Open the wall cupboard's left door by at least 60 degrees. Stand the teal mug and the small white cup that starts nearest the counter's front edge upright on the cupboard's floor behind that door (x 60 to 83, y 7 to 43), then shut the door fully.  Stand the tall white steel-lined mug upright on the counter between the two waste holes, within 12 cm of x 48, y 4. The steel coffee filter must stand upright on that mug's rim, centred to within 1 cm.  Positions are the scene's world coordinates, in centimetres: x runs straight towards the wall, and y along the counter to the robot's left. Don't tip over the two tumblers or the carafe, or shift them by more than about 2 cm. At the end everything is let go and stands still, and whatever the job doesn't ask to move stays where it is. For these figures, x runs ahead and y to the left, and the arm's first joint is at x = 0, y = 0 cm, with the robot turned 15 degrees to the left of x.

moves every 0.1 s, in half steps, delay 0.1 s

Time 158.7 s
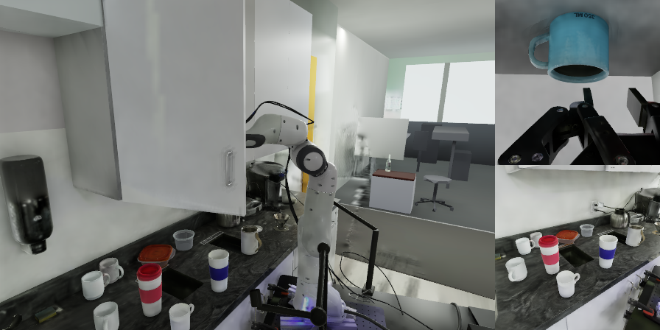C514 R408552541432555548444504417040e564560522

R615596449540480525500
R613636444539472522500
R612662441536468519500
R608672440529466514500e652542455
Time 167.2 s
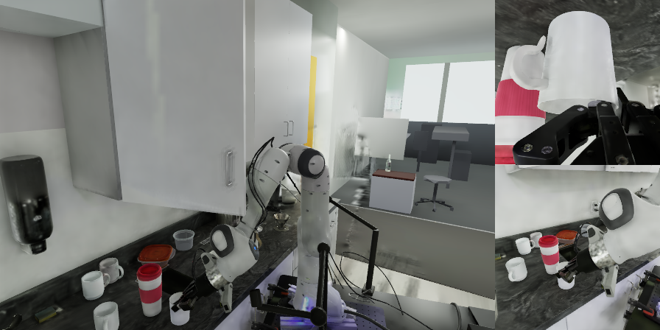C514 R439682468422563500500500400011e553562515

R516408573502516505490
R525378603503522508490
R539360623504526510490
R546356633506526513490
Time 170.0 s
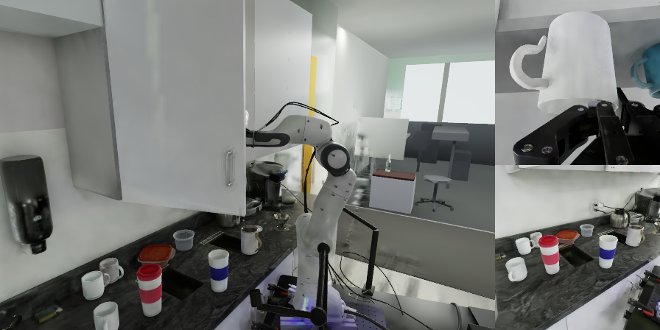C514 R430558570440562551434499425011e581560528

R396512581500506496490
R414518558
R430522539
R453528520
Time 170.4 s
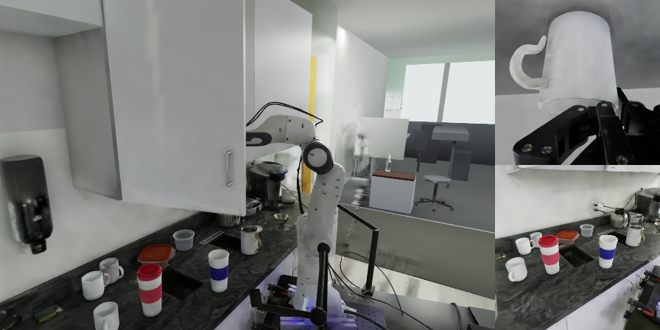C514 R418562581443563552432500426011e569559528

R469530507
R482522501
R488518497
R493514497
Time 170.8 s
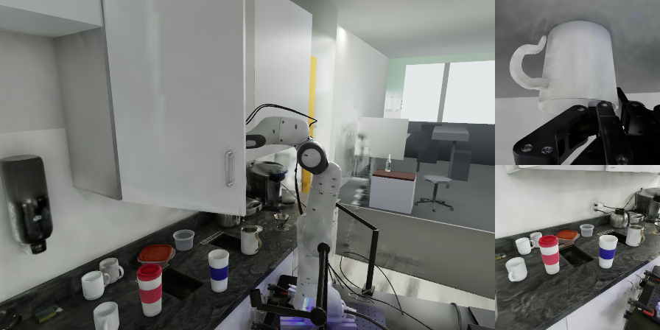C514 R415565583443563552432500426011e565560529

R493512495
R495510496
R495508496
R495508496
R495508496
R495508496
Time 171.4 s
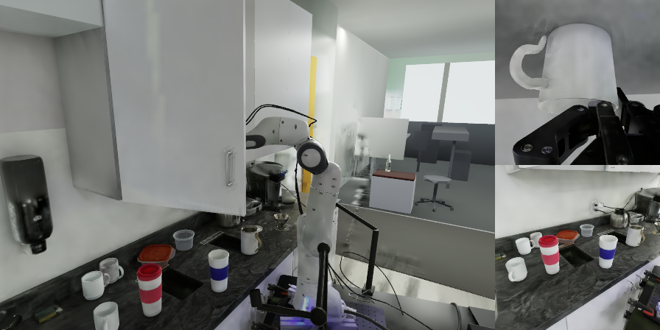C514 R415566583443563552433500426011e565560529

R497506497
R496502499
hold
hold
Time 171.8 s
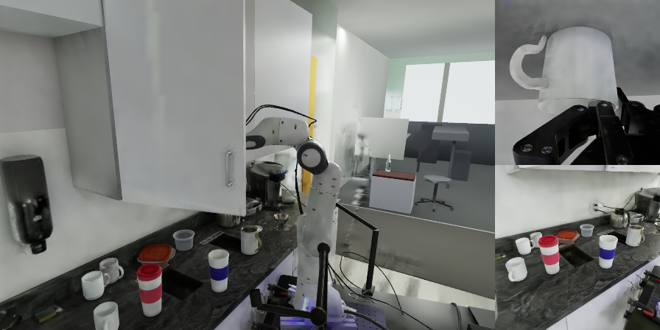C514 R415567582443563552433500426011e565560529

R498500499502502501529
R498500499502500501529
R500500500502500501529
R502502501502500501520
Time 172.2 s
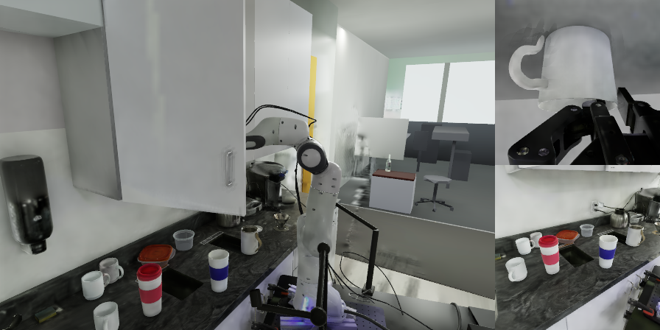C514 R414566582442563552433499426029e565560528

R510490496500502500511
R519478486
R542452465
R567426447
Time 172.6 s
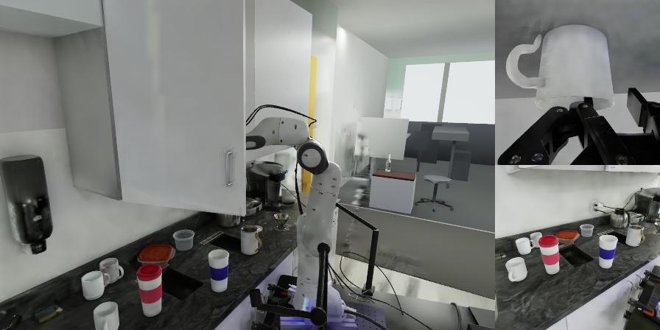C514 R414565580441562552433499426041e567559528

R607420422498500495500
R635422401496500494500
R660440381494498493500
R675458370492498493500
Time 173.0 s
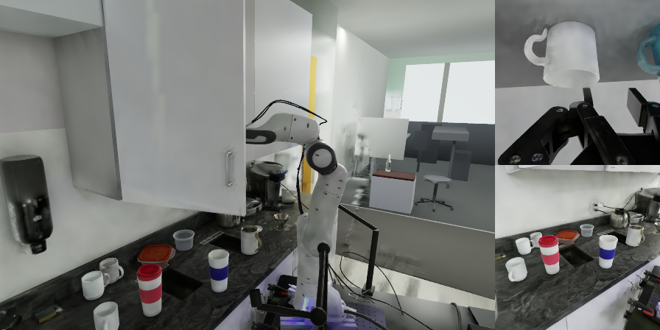C514 R428552567441562551433498425041e577560527

R685484367492498493500
R689500367492496493500
R690514370494496493500
R690524371493496495500e646556492
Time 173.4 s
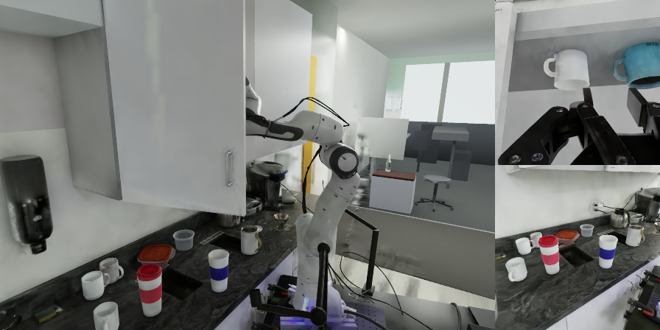C514 R452546546441564549434497425041e595564525

R687534373493496497492e642564490
R685542372493496497492
R683550371494496498487
R681554372494496498493
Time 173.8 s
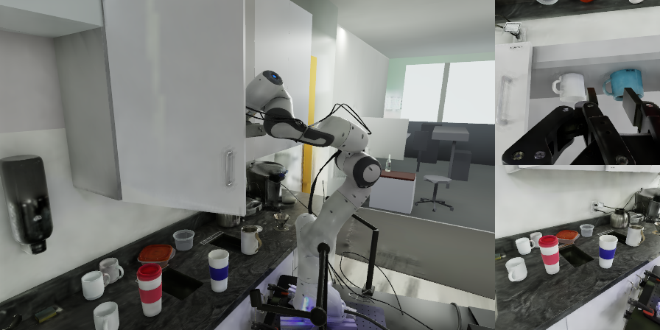C514 R476547526439563548436496424031e612571523

R672560367494496498489
R665562362496496500494
R650566353497498501487e575568480
R637570348497500501492e559560470
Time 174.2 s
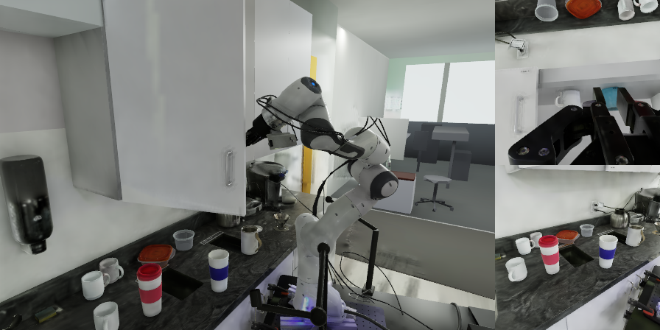C514 R499553503436560548437495423019e625581521

R612574338500504500486
R592574335502506501493
R554576334504512500489
R524572333506516500495
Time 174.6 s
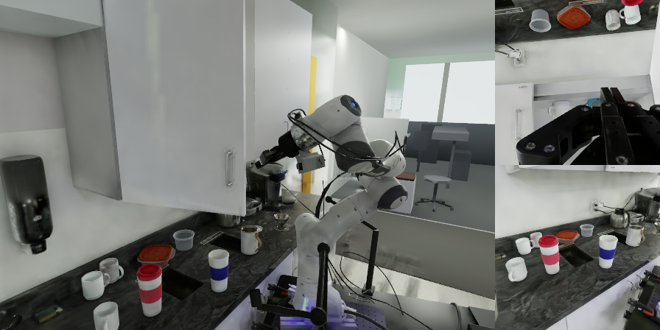C514 R513564476433555550437494423003e629586514

R483566355507520499500
R450562377506522496500
R416558414505524493500e419476375
R394554442503526493500e407476383
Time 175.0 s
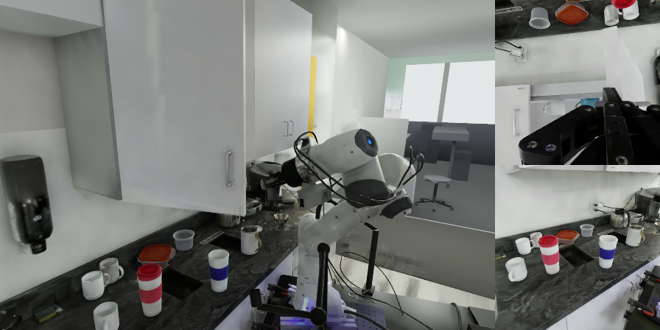C514 R507575456436546561429496429000e624587497

R380546471501524492500
R375542489500522494500
R402526497498516495500
R430514498495510496500
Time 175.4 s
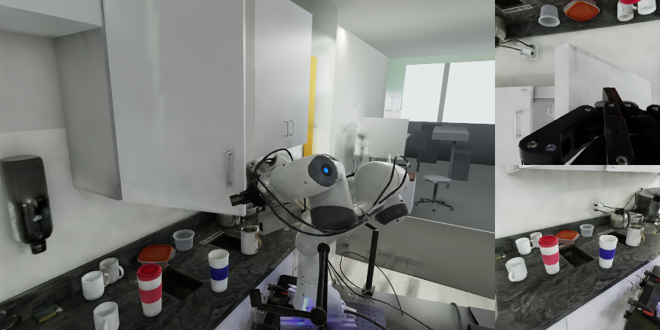C514 R487584456446544572420500440000e613585483

R474498505495502496500
R506492513494498498500
R525488529496494499500
R534490550496492499500
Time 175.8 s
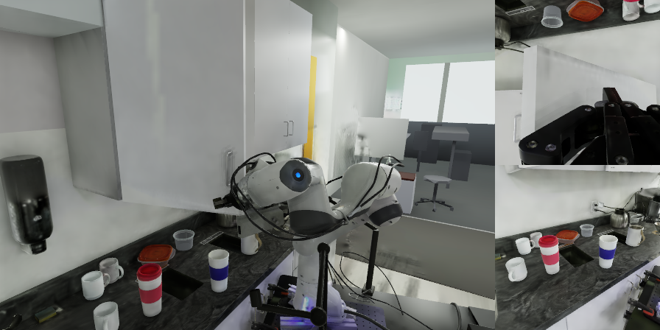C514 R483584458448545573418500442000e609583481

R537494573497490497500
R540498587499488497500
R542498610501486498500e591530575
R546500633503486497500e601544581
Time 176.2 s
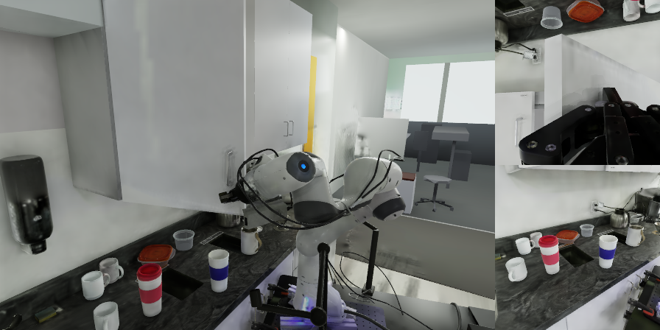C514 R486584468445547569421498439000e616583490

R545498652503486497500
R542500659503484497500
R534500662503482499500
R526502659503480499500
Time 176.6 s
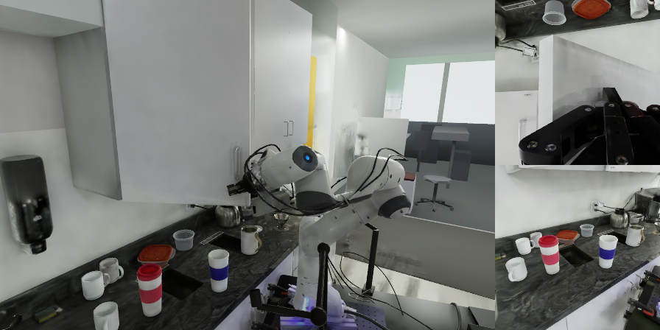C514 R489584488442547566424498435000e627587501

R518504658503478499500
R511506655503478497500
R501508653503478497500
R493508652503478497500
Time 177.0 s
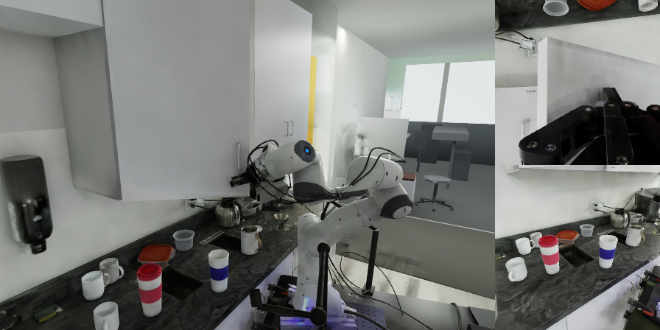C514 R489583511437546562429498429000e635593512

R483510650501478496500
R475512647501478496500
R463512645500476496500e513514531
R454512641500476496500e500496526
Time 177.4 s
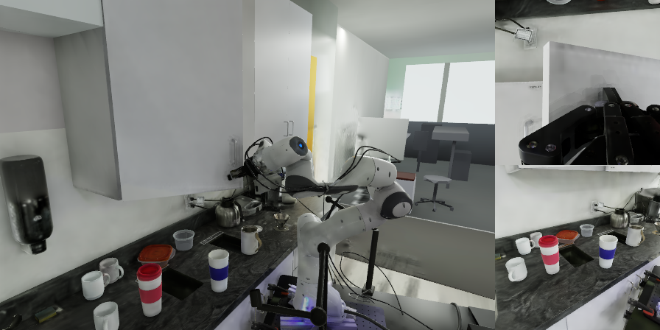C514 R484584534432546557435499424000e638596518

R442510638501478498500
R433508641501480496500
R417508637501480496500
R405508634500480494500
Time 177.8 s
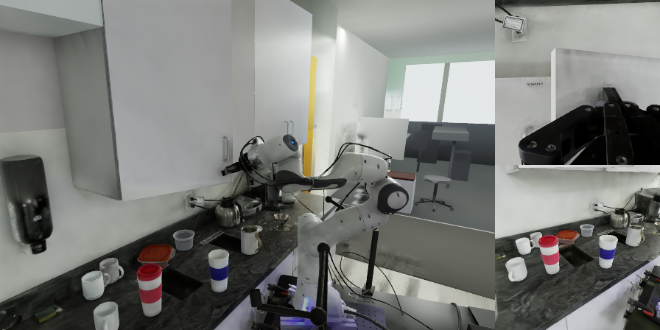C514 R475584553426545550444498418000e635592521

R401508622500482494500
R399502612500484494500
R406496596502486494500
R411494583504488495500
